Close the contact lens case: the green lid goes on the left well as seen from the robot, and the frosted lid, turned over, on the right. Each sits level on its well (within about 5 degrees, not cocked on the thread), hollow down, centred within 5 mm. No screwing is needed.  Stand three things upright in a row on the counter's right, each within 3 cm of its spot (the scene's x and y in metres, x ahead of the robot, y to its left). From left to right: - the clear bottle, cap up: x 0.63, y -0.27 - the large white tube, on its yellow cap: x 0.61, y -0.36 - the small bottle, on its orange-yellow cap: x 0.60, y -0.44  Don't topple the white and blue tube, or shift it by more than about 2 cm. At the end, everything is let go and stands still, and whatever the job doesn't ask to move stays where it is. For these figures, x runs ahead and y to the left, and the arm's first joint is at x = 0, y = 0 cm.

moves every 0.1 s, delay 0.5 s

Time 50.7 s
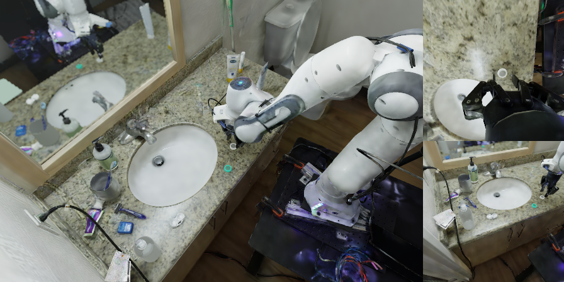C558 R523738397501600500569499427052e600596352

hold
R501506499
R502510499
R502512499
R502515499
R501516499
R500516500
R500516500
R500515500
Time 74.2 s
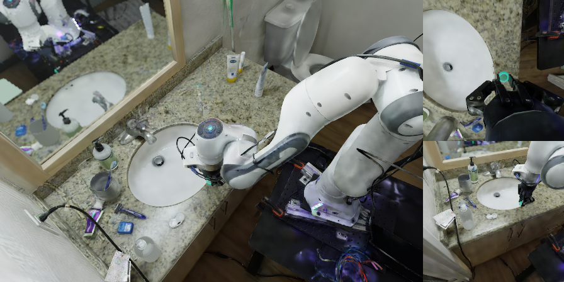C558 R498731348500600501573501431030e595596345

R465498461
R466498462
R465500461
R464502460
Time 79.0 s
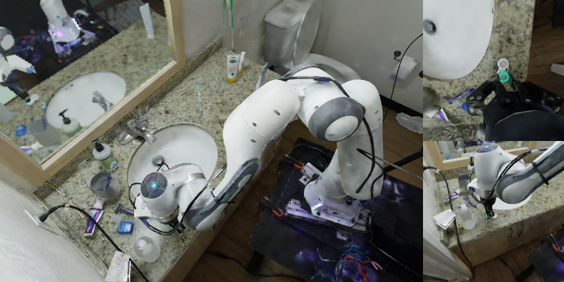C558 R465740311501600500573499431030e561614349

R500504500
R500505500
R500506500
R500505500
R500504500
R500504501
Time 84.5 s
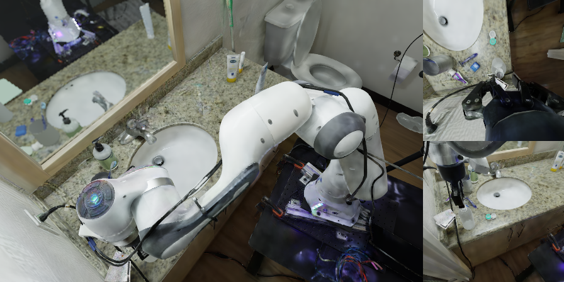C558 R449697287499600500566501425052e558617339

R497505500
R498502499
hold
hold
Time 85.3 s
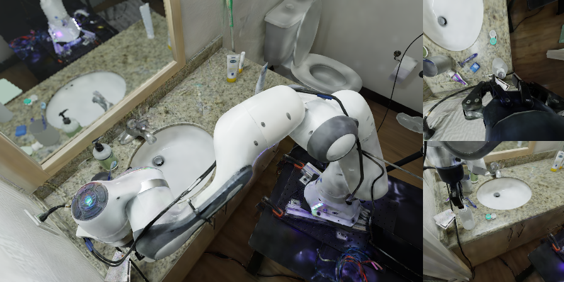C558 R448699287501600500565499424052e556619339

R502500501
R502500501
R502500501
R502500501
R502500501
R502500501
R502500501
R502499501
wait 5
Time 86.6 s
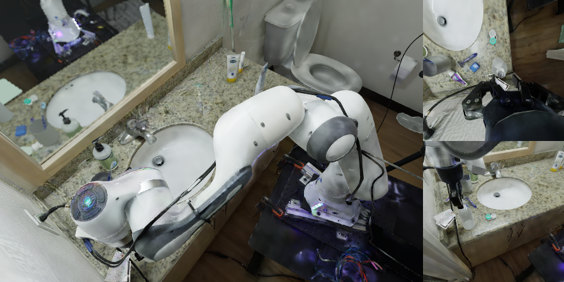C558 R448699287501600500565499424052e555620338

hold
hold
hold
hold
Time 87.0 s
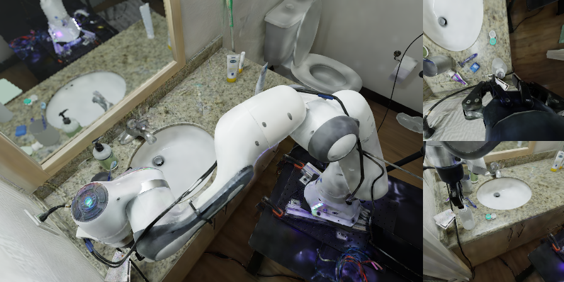C558 R448699287501600500565500424052e556619338

R499501499
R498507499
R498513499
R498513500
R498515500
R497514500
R496514499
R496514499
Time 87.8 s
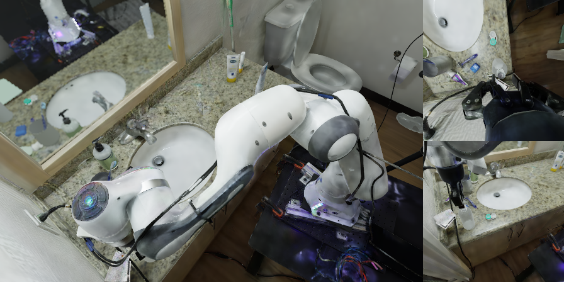C558 R448700287501600500565500424052e556619339

R496514498
R495514498
R495513498
R495510498
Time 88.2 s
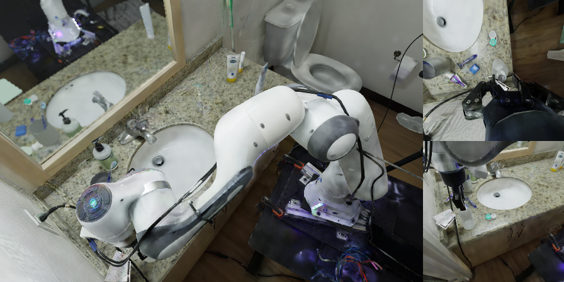C558 R449703288501600500565500424052e556619339

R495508498
R494505498
R494504498
R494504498
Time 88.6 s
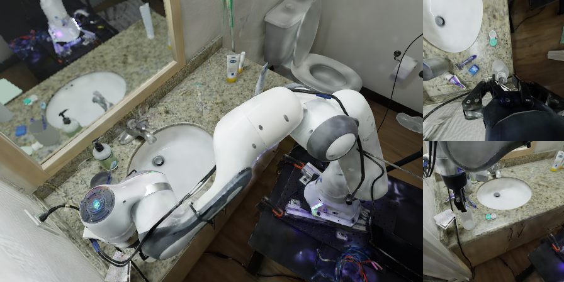C558 R449706288501600500565499424052e556619339

R494504498
R495504498
R496503498
R497501498
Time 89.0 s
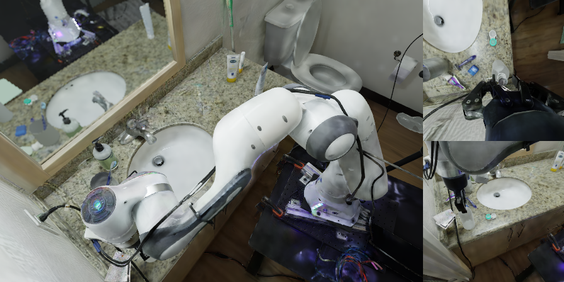C558 R449707288501600500565499424052e556619339

R497499498
R498498498
R499498498
R500499498
R501500498
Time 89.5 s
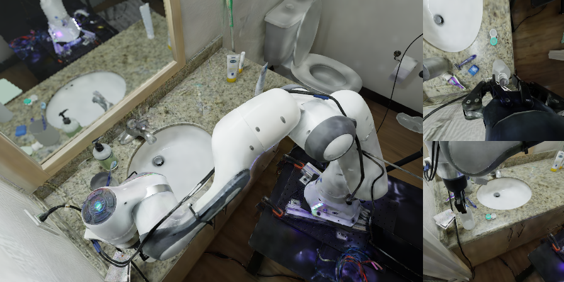C558 R448708288501600500565500424052e555620339

hold
hold
hold
R502499501
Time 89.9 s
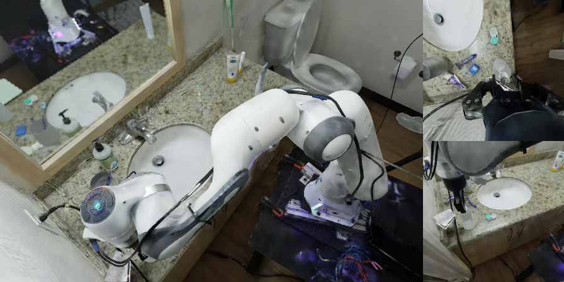C558 R447708288500600500565500424052e555620339

R502499501
R502499501
R502499501
R502499501
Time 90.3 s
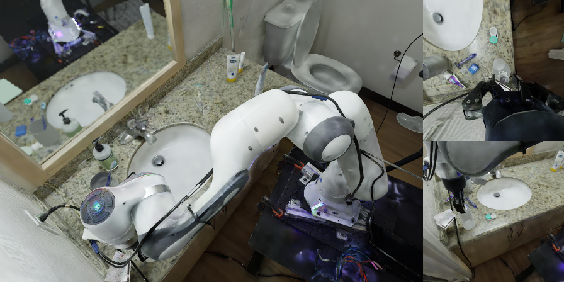C558 R447708287500600500565499424052e554621339

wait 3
R500499501500501501460
R500499501500501501460
R500499501500500501460
R500499501500500501460
R500499501500500501470
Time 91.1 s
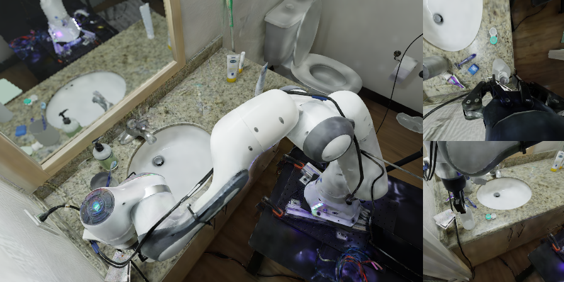C558 R448708287501600500565499424052e554621339

R500500501500500501475
R500500501500500501475
R500500501500500501475
hold
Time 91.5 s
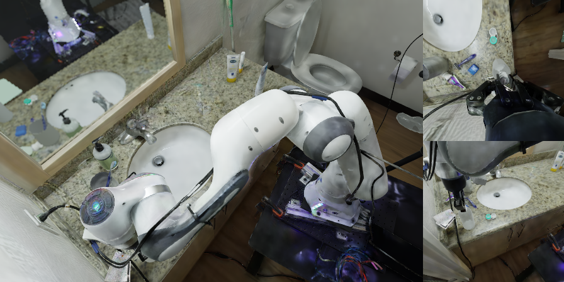C558 R448708288501600500565499424028e554621339

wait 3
R500488501
R501476502
R504462513
R509451523
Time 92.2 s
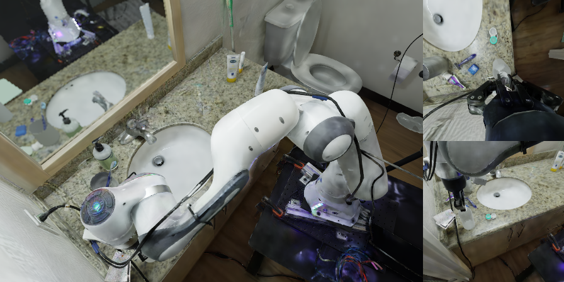C558 R448708287500600500565500424025e555620339

R515457535
R520467541499499496490
R525479543498498496490
R522489530497497496490
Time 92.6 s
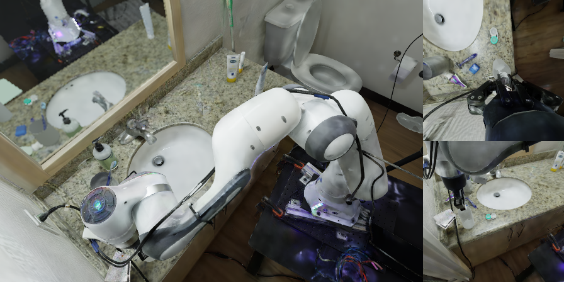C558 R447706288499600500565501424025e556619340

R523495529497497496490
R522497529497497497490
R522498533497497498490
R517497525496497499490
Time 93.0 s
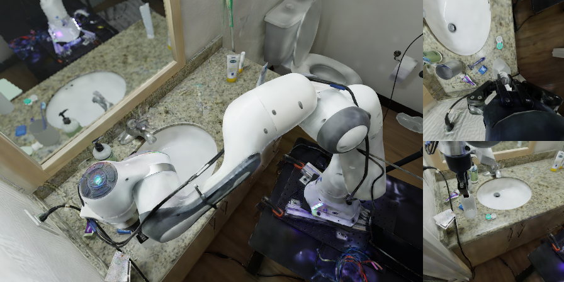C558 R448694299497600502563504422025e562614342

R517497528496497499490
R517497529496497499490
R518497534496497499490
R514496526496497500490
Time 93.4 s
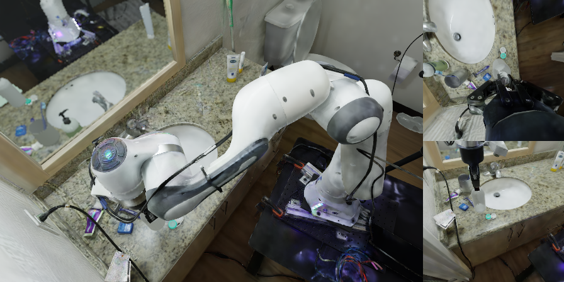C558 R453693311499600503563503422025e567609345

R514496528497497500490
R514496529497497501490
R516496533496497501490
R512495525496497501490
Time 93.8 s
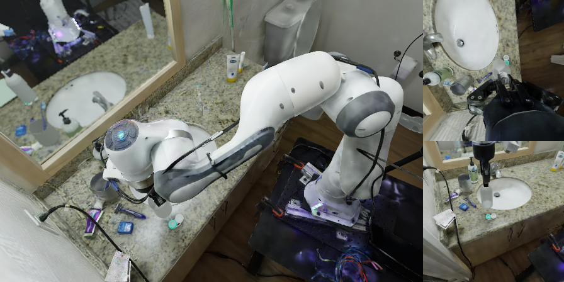C558 R458693322500600503563502422025e573605348

R513495528496497500490
R513495529496497501490
R513495533496497501490
R510495524496497501490
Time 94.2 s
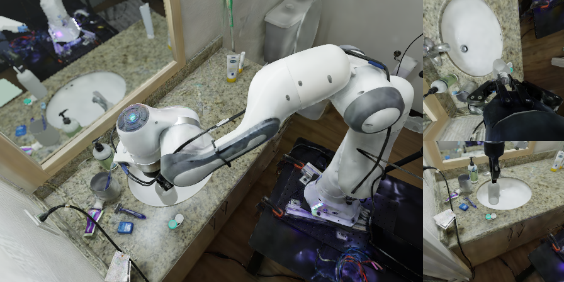C558 R462694333501600503563502422025e578603349

R510495526496497501490
R510495527496496501490
R512495532496496501490
R508494524496497501490
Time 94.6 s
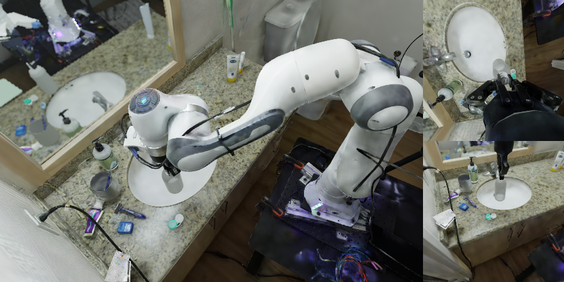C558 R466694345501600503563502422025e582601350

R508494525496497502490
R508495526496497502490
R510495531496497502490
R507495524496497502490
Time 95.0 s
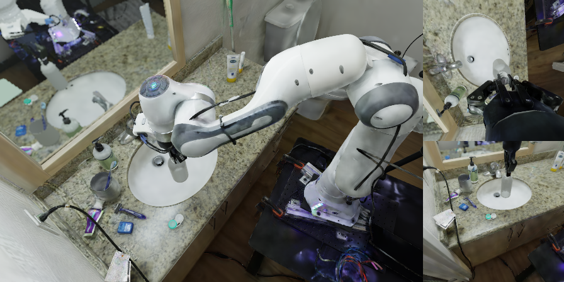C558 R471695357502600503563501422025e586599350

R507495526496497502490
R507495527496496502490
R508495531496496502490
R505495523496496502490
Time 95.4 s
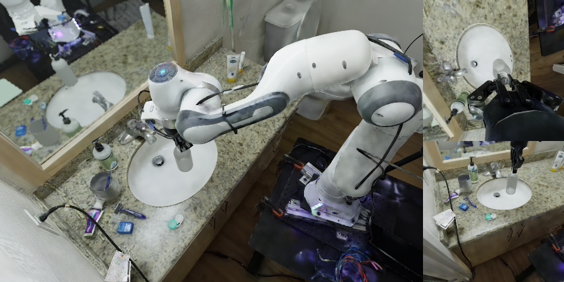C558 R474695367502600503563501422025e589598351

R505495525496497502490
R505495527496497502490
R506495532496497502490
R503495525496497502490
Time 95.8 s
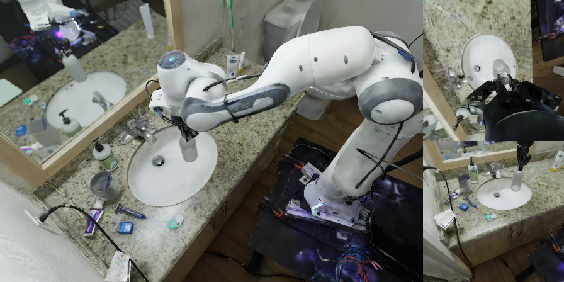C558 R478696378502600503563501422025e591598352

R504495526496496502490
R504496528496496502490
R505496532496496503490
R501496525496497503490
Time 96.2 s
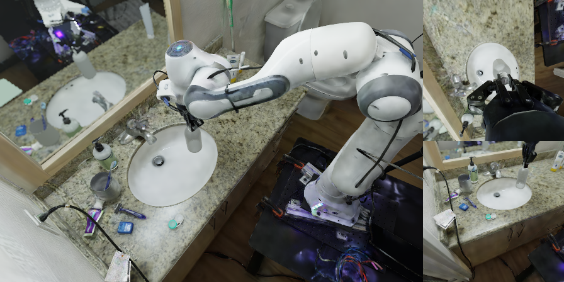C558 R482696389502600503563501422025e592598353

R501496527496497503490
R501497529496496502490
R501498534496496502490
R498498527496496502490
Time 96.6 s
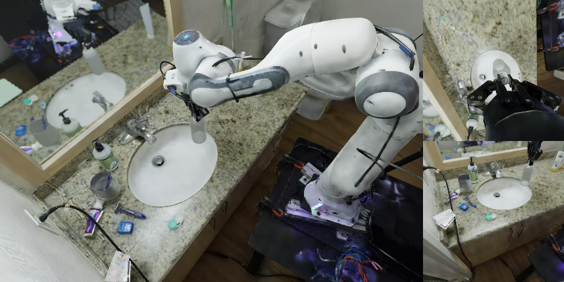C558 R486696400502600503563501422025e592598355

R496498530496497502490
R495498533496496503490
R496498539496496503490
R493498532496496503490
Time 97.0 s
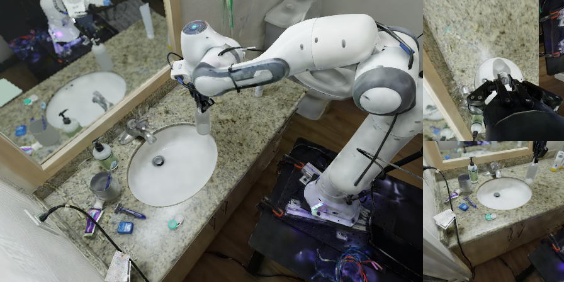C558 R491696411502600503563501422025e593598357

R493499534496497502490
R493499536496497502490
R495499540496496502490
R493499533496496502490
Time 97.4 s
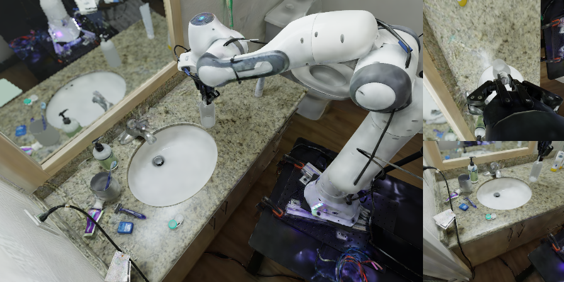C558 R496696421502600503563501422025e593598359

R495499535496496502490
R495499536496496501490
R497499541496496501490
R495499533496496501490
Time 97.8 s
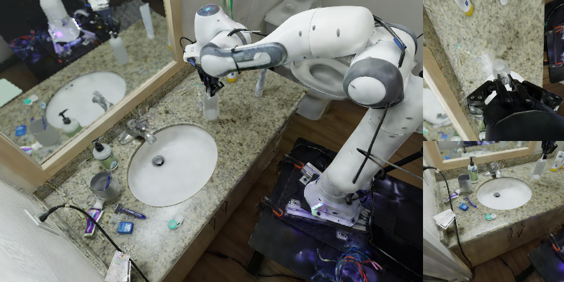C558 R499697432502600503562501422025e593599363

R497499535496496500490
R498500536496496500490
R500499541496496500490
R497499534496496500490
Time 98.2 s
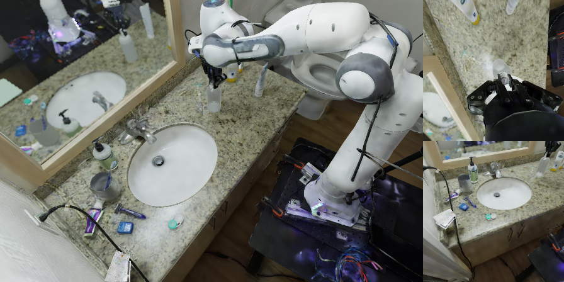C558 R502697443501600503562502422025e591600367

R498501536496496500490
R498502538496496500490
R500503542496496500490
R498503535496496500490
